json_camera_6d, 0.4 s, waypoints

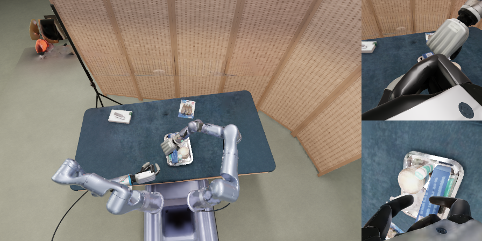R -39 198 1265, 35 35 87, -87 47 17, 24, tips 16 97 109, 5 118 140, -6 83 88, -24 75 84, -40 78 72. L -165 253 1125, 19 -54 82, 98 14 -14, 33, tips -17 92 117, -6 121 143, 6 79 94, 21 77 76, 36 81 62. Camera 1337, -2 -52 -85
{"right": {"position": [-0.039, 0.198, 1.265], "rotation": [0.347, 0.814, -0.466, -0.869, 0.466, 0.167], "gripper": 0.024, "thumb": [0.016, 0.097, 0.109], "index": [0.005, 0.118, 0.140], "middle": [-0.006, 0.083, 0.088], "ring": [-0.024, 0.075, 0.084], "little": [-0.040, 0.078, 0.072]}, "left": {"position": [-0.165, 0.253, 1.125], "rotation": [0.037, -0.830, -0.556, 0.981, 0.136, -0.137], "gripper": 0.033, "thumb": [-0.017, 0.092, 0.117], "index": [-0.006, 0.121, 0.143], "middle": [0.006, 0.079, 0.094], "ring": [0.021, 0.077, 0.076], "little": [0.036, 0.081, 0.062]}}

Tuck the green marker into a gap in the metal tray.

{"right": {"position": [-0.021, 0.182, 1.244], "rotation": [0.347, 0.815, -0.464, -0.868, 0.466, 0.168], "gripper": 0.031, "thumb": [0.016, 0.097, 0.108], "index": [0.005, 0.118, 0.140], "middle": [-0.006, 0.083, 0.088], "ring": [-0.024, 0.075, 0.084], "little": [-0.040, 0.078, 0.072]}, "left": {"position": [-0.165, 0.252, 1.125], "rotation": [0.038, -0.832, -0.553, 0.981, 0.136, -0.137], "gripper": 0.039, "thumb": [-0.017, 0.093, 0.116], "index": [-0.006, 0.120, 0.143], "middle": [0.006, 0.079, 0.094], "ring": [0.021, 0.077, 0.076], "little": [0.036, 0.081, 0.062]}}
